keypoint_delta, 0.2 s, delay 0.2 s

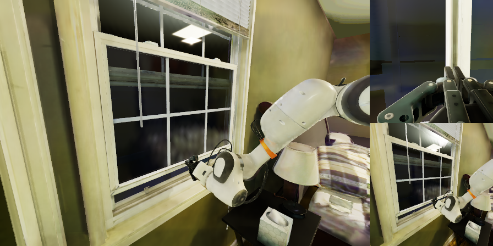R 17 363 728, -49 6 87, 3 100 -5, 3. Camera 711, 0 20 98, 100 -1 0

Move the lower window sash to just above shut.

R492452509502503500502494501
